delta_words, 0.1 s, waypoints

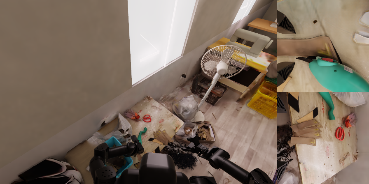R 394 1176 448, -43 67 60, 81 0 59, 88. L -3 1390 412, 1 100 0, 91 -1 40, 57. Camera 1410, 0 75 66, 100 0 0

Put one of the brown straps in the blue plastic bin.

R right 0 tipaway 0 close 1 L right 1 down 5 near 2 tipaway 0 close 1
